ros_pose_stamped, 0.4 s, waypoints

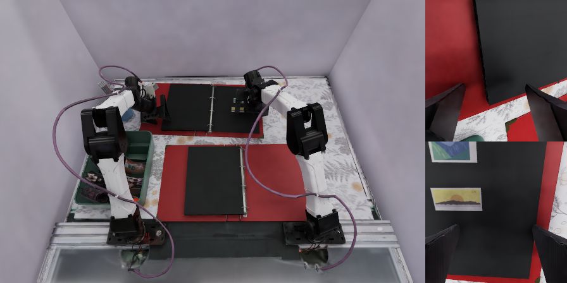R 518 -126 26, 46 5 -89, -7 -99 -10, 92. L 480 269 36, 36 -42 -83, -10 -91 41, 80. Camera -128 21 852, 52 2 -86, 0 -100 -2
right_pose: {position: {x: 0.5182, y: -0.1256, z: 0.0261}, orientation: {x: -0.970, y: 0.047, z: -0.234, w: 0.039}}
right_gripper: {position: 0.0922}
left_pose: {position: {x: 0.4801, y: 0.2687, z: 0.0361}, orientation: {x: 0.957, y: -0.011, z: 0.191, w: 0.217}}
left_gripper: {position: 0.0796}

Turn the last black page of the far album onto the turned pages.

right_pose: {position: {x: 0.5121, y: -0.1114, z: 0.0443}, orientation: {x: -0.977, y: 0.036, z: -0.203, w: 0.057}}
right_gripper: {position: 0.0921}
left_pose: {position: {x: 0.4599, y: 0.2576, z: 0.0170}, orientation: {x: 0.962, y: -0.003, z: 0.148, w: 0.229}}
left_gripper: {position: 0.0803}
